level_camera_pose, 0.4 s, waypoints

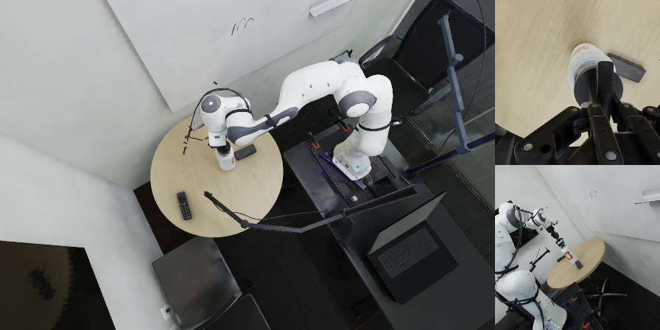R -122 1082 453, 0 100 0, 67 0 74, 17. Camera 1384, 0 95 30, 100 0 0
R469771363500600500567500574017

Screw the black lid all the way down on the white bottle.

R470771363501600500567500574000
